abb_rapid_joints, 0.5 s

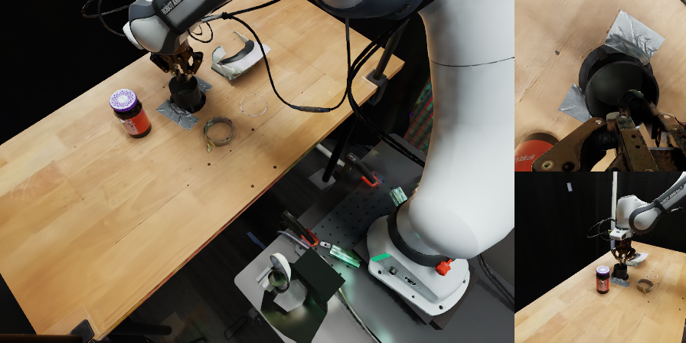R joints -2 36 13 -98 -13 133 -117, 660 110 94, -1 -3 -100, -72 -70 2, 20. Camera 61 362 770, 34 -29 -89, -65 -76 0
MoveAbsJ [-1.8,35.9,13.3,-98.1,-12.5,132.5,-116.9], vmax, fine, tool0;
g_MoveTo 19.8;

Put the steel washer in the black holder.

MoveAbsJ [-1.9,42.0,13.0,-95.8,-12.9,137.1,-117.9], vmax, fine, tool0;
g_MoveTo 0.0;
